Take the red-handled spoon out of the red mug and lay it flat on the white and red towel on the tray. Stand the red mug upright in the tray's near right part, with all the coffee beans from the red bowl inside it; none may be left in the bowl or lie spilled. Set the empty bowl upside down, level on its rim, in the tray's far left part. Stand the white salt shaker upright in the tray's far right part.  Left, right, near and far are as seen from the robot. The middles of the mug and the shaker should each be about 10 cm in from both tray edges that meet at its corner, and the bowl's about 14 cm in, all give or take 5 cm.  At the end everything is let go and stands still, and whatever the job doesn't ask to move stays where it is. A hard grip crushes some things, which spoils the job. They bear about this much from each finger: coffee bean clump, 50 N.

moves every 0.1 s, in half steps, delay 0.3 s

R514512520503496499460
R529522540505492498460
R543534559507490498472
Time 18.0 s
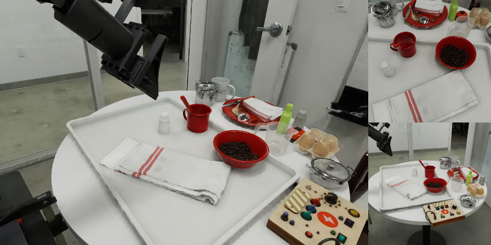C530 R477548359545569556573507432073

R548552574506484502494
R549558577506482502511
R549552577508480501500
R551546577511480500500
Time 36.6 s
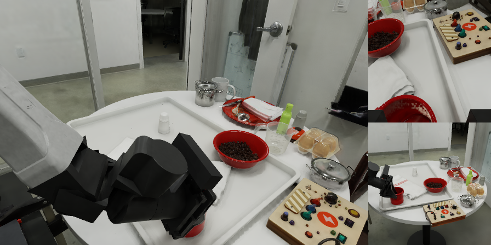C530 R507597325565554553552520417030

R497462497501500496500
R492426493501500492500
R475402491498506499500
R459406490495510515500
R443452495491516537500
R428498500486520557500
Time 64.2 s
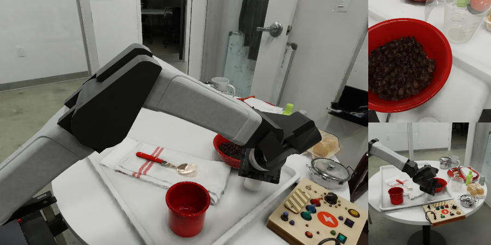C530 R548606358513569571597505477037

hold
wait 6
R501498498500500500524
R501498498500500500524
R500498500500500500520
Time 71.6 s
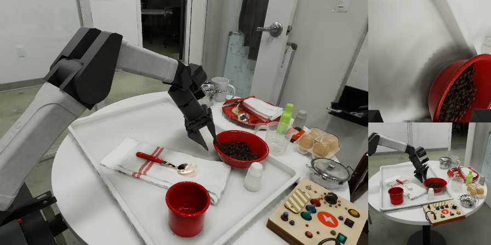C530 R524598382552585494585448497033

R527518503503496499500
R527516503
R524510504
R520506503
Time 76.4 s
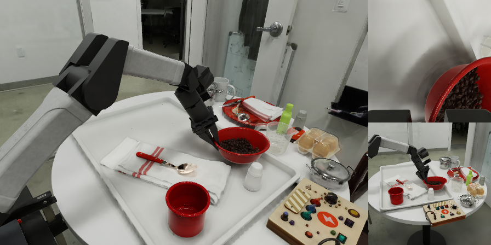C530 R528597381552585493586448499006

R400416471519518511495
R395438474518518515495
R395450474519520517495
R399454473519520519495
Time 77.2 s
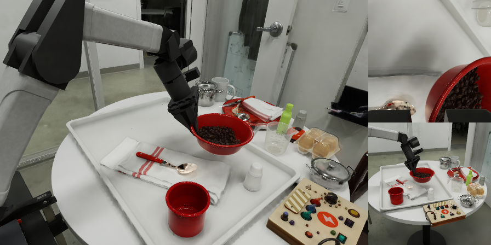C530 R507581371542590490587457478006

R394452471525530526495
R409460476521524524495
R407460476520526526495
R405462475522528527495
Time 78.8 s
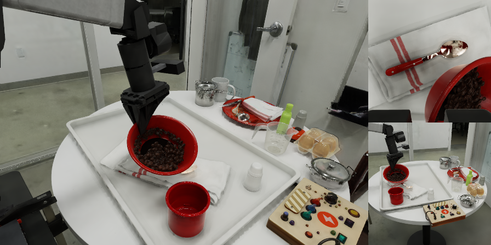C530 R472573362512599502574492433006

R458478485509510518495
R464474487507506515495
R468472489507504511495
R470470489507502511495
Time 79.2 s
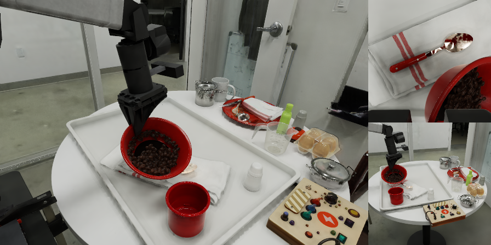C530 R469574362508600502570496429006

R472470490507502511495
R472470490507502511495
R475474491506502508495
R483482494502500505495
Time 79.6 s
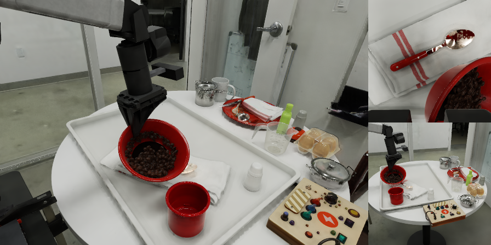C530 R468574362506600503569498428006

R491494497
hold
R501502503
R503502503
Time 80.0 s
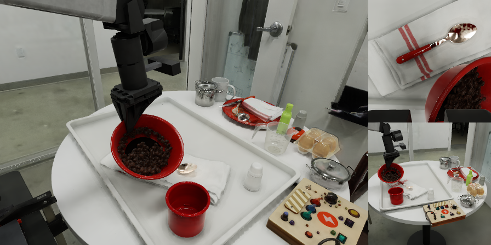C530 R465570360504600505569501427006

R503502503
R503502503
R503502503
R503502503
R503502503
R503502503
R502502505
R503502503
R503502503
R503502503
R503502503
R503502503
R503502503
R516500510508506503495
R529500514513514505495
R548498521521524507495
R562496528527534507495
R569494528531540509495
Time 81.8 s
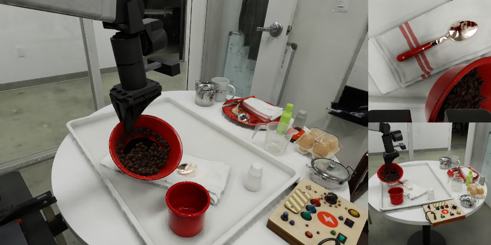C530 R465570360502600505568502427006

R568490530534542512495
R565482527533544514495
R564478524531546513495
R564474524532548511495
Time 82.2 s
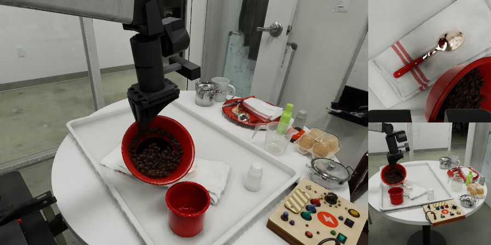C530 R476569362501599517551514415006

R562474522530548511495
R561474519531550509495
R562474515532550507495
R561474508532550507495
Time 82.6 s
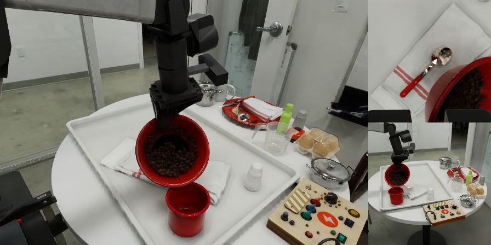C530 R485566363502596528532526409006

R564474505533548509495
R565470502535546510495
R566468500537546511495
R555454494540542506495
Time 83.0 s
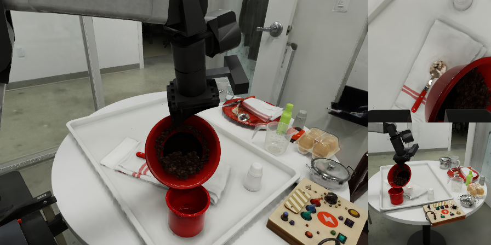C530 R495563363508592538503538408006

R544440490542540502495
R535442491540536499495
R525444490539532499495
R514448490537526496495
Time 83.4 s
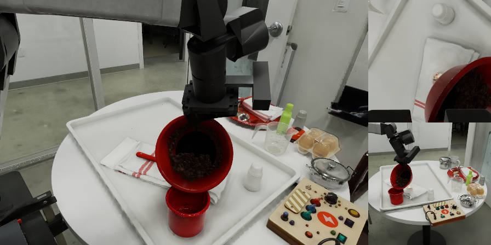C530 R506559359515587548480550416006

R509450493536522494495
R503454492536518489495
R500454494534514487495
R497452497533508484495
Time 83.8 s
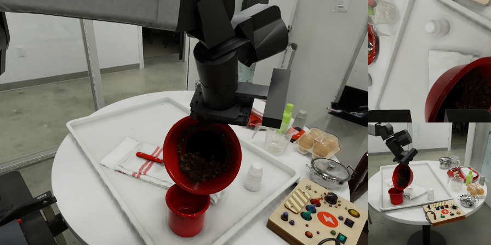C530 R510556356522581554468558425006

R499452497534506482495
R496452499533504480495
R492456497532502482495
R492456497530500481495
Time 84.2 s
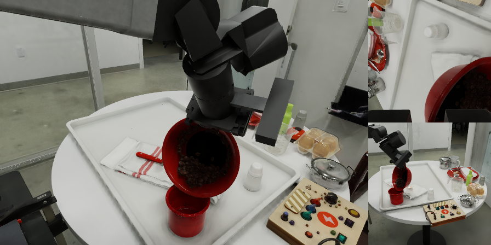C530 R510554352529575560463566435006

R492456497530498481495
R492456497528498480495
R488456498528496480495
R488458498528496480495
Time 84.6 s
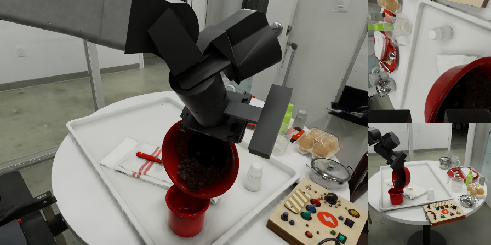C530 R509553349534568565464574443006

R486458497528496480495
R484460497528496480495
R484460497528496480495
R484460497529494478495
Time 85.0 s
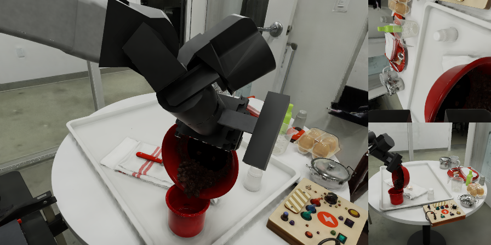C530 R508552346539561570467579449006

R485460495529494478495
R483462494529494478495
R481462493528494480495
R480460491529494478495
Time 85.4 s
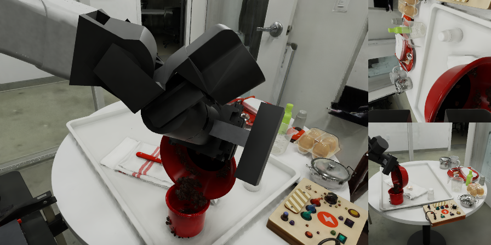C530 R506551343543551574471586458006

R478460490529494478495
R480462495524494481495
R482466498523494483495
R484470498522492485495
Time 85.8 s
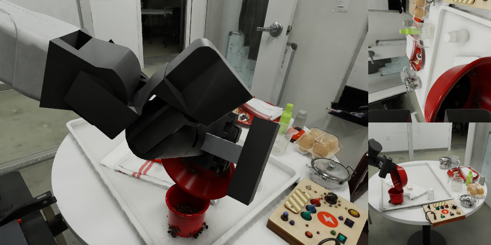C530 R505550339547541578475591467006

R480476495522494486495
R482478496519494490495
R480476497519494490495
R480476497519492490495
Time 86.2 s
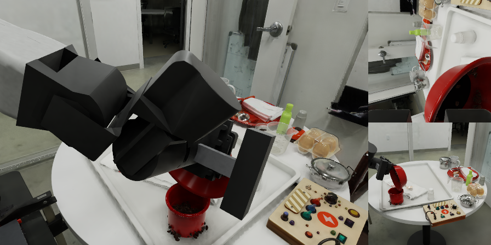C530 R504549337549535580478594473006

R480478495520492490495
R481480500516492491495
R483480505513492492495
R482478509510492491495
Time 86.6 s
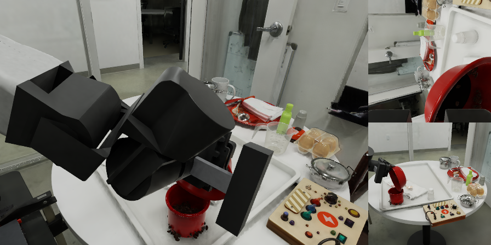C530 R503549335550529582478595479006

R485480507509492493495
R483482507508492494495
R483484507508492494495
R485486505506494494495
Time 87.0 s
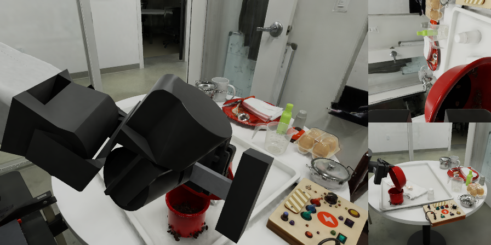C530 R503549335550527582480596481006

R490488503504496495495
R496492501
hold
hold
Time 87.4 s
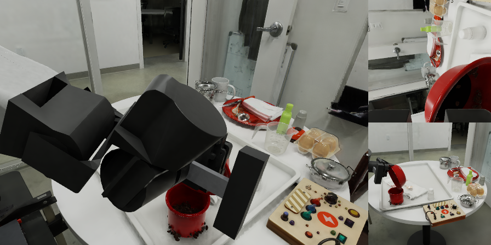C530 R501547335548523585482597484006

hold
hold
R491482520499502496495
R482462540500500487495
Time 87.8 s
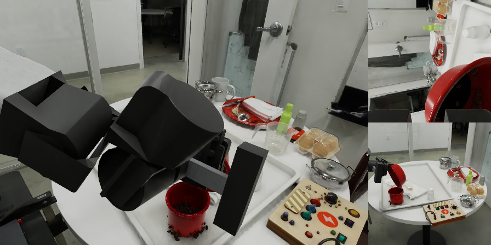C530 R501546335548522585483597484006

R479464565503500486495
R483476585506498489495
R494496576506502496495
R505516572506504500495
R511520572506508500495
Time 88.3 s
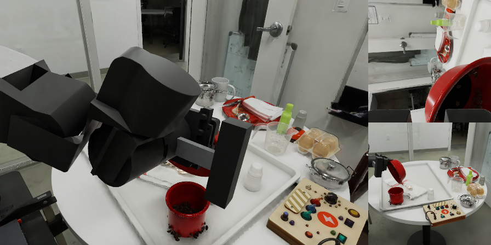C530 R496542341546518587490598486006

R513522579509506499495
R515528584509506499495
R520536583508508501495
R520538583508508501495
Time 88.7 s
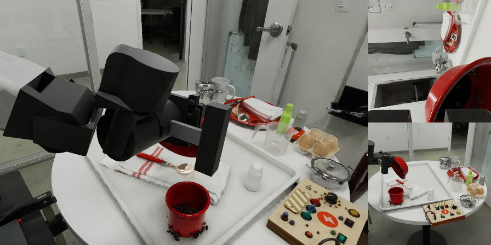C530 R491543356541513590491599490006

R523526557507510498495
R522518559508510496495
R519514566508510494495
R513518585511508493495
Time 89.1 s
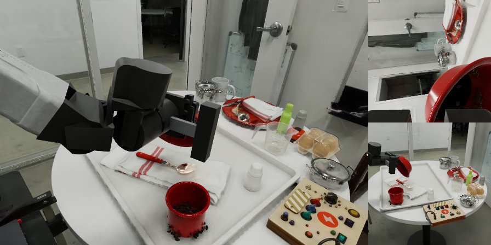C530 R489548367536511592489599493006

R506522593512506496495
R508518592513508494495
R514510587513510492495
R515502590514510490495
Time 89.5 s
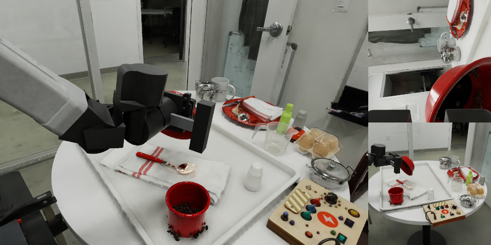C530 R487551380533506594490599497006

R518494593517508487495
R521484596520508486495
R521480598522508485495
R516480599522508485495
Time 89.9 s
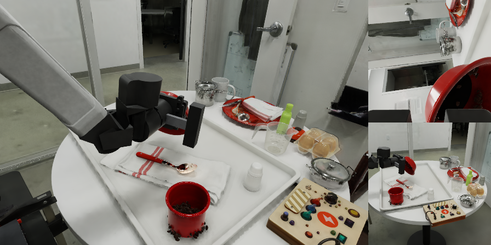C530 R483557391530505595488599499006

R512484598522508486495
R510488599521508488495
R510490599520508490495
R510492599520508490495
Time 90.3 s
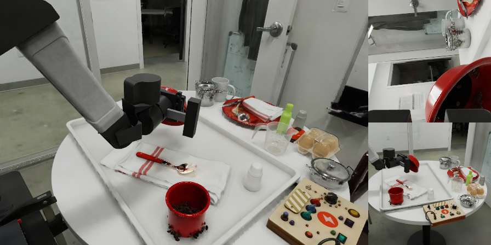C530 R481559405526498596491600504006

R508494598520508490495
R508496598520508490495
R506498598520508492495
R504500597520508492495
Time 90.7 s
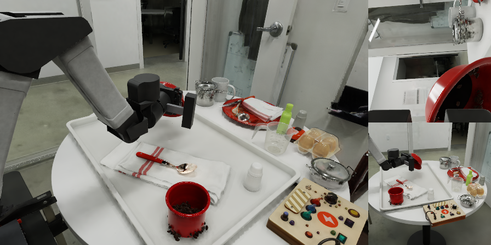C530 R479561419523491597494599510006

R502504596519508494495
R502504590517508493495
R502516585517508495495
R503522577516508497495
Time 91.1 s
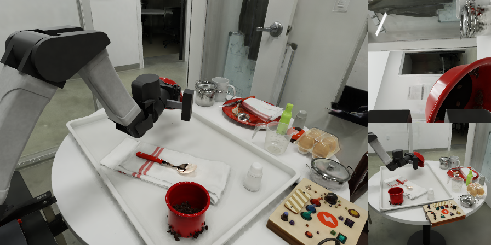C530 R476563435519484597497598517006

R505524563514508496495
R508532543509510499495
R512530525509510499495
R515526518509512499495
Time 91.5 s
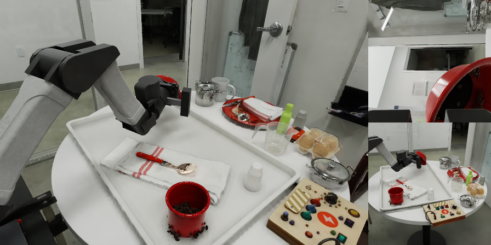C530 R474566445516479597498598521006

R514520515509512499495
R512516513509512499495
R512510513509512499495
R512510515510512497495
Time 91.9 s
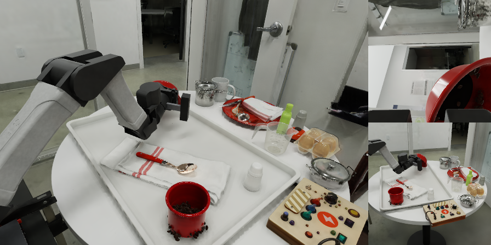C530 R474573447515480597497598520006

R512510515509512499495
R512514515507510498495
R512516515507510498495
R510516514504510499495
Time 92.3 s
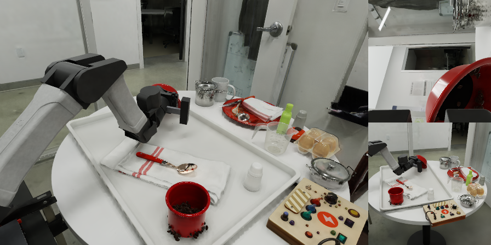C530 R474575447516480597497598521006

R511514512504510499495
R509514512504510499495
R511514512504510499495
R511514512504510499495
